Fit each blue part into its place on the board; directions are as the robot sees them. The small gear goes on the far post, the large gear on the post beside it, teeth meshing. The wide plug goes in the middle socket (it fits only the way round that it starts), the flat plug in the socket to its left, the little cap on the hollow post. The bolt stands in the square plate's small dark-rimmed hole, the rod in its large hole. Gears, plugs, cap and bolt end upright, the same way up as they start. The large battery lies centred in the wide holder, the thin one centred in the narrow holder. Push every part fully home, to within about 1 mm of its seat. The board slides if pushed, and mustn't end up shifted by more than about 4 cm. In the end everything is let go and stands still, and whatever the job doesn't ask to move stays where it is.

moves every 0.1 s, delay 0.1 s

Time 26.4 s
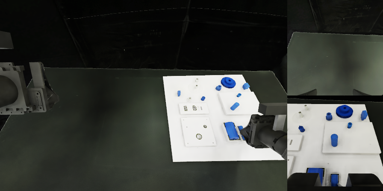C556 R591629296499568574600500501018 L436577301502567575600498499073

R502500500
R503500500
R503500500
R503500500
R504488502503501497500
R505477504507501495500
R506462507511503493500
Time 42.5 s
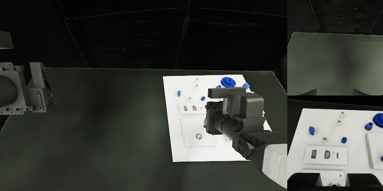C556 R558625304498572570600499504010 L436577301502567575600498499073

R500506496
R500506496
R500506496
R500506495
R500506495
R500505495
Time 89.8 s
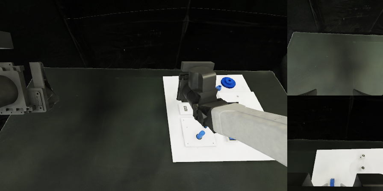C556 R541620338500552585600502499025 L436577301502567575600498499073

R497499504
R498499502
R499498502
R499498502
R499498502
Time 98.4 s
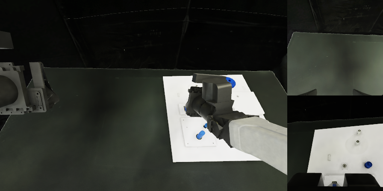C556 R544626323492564577599513500007 L436577301502567575600498499073

R503501506
R502503505
R500504505
R500503504
R500503503
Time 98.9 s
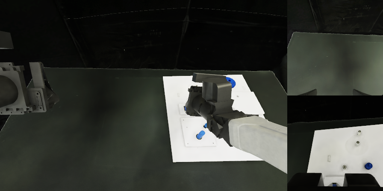C556 R544626323492563577599513500007 L436577301502567575600498499073

R501503503
R501503503
R500503503
R501503502
R501502501
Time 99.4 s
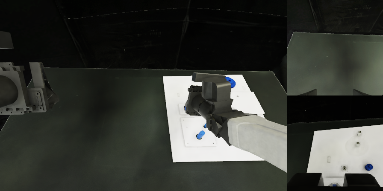C556 R544627324492564577599513499007 L436577301502567575600498499073

R501499500
hold
R501500500500500498493
R502500500501500497493
R501501500502500496493
R501501500503500495493
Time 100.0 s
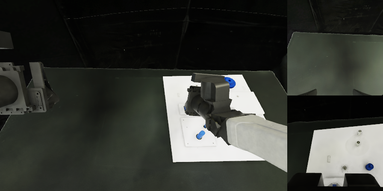C556 R544627324493564577599512499007 L436577301502567575600498499073

R501501500505500493493
R501502499506499492493
R501502499508499492493
R501502498508499492493
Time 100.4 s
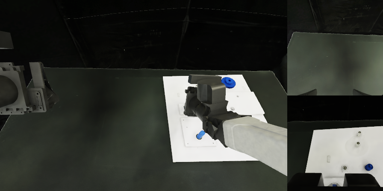C556 R544627324496562578600506499007 L436577301502567575600498499073

R501502499506500494493
R501502499504500496493
R501502499502500497493
R501501499
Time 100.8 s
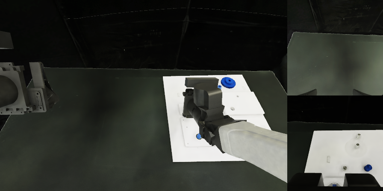C556 R544627324500558581600501500007 L436577301502567575600498499073

R502501499
R501501499
hold
hold
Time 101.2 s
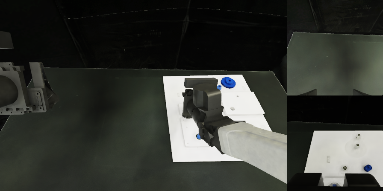C556 R544627324500558582600500500007 L436577301502567575600498499073

hold
hold
hold
R501501499500500500515
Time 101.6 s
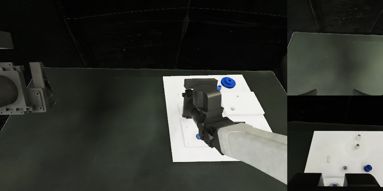C556 R544627324500557582600500500007 L436577301502567575600498499073

R501501499500500500515
R500501499500500500514
R497498501
R497496503
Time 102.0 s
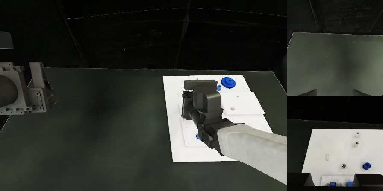C556 R545629323501558582600498500021 L436577301502567575600498499073

R498496503
R497496502
R497496502
R496485504504499503500
R497474506507499503500
R496461507510499504500
R496449509513499504500
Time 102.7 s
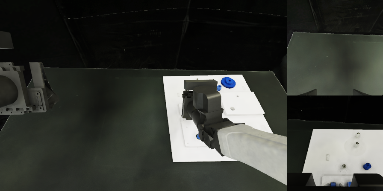C556 R544628323501557582600499500021 L436577301502567575600498499073

R511453511510499503500
R526465513505500501500
R536485514498500499505
R535499512493499498505
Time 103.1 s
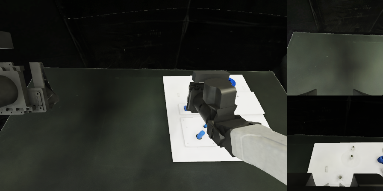C556 R549617326500550587600501499021 L436577301502567575600498499073

R525507509492496498500
R517514505490495499500
R511515501491496499500
R510511501493497500500
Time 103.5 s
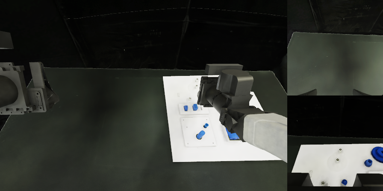C556 R559619330501556583600500499026 L436577301502567575600498499073

R509506503496499500500
R509503505
R509502505498501500500
R509502505
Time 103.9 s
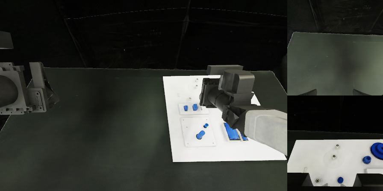C556 R561621330501559581600500499026 L436577301502567575600498499073

R509502506
R510502505499501500500
R508500505
R505498505
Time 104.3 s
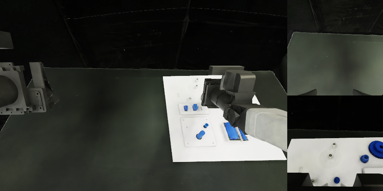C556 R564623330502561579600500498026 L436577301502567575600498499073

R503496505
R502496504
R502497504
R502497504
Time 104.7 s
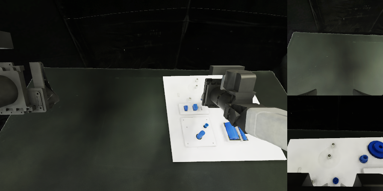C556 R564623331502560580600500498026 L436577301502567575600498499073

R502497503
R502499501
hold
hold
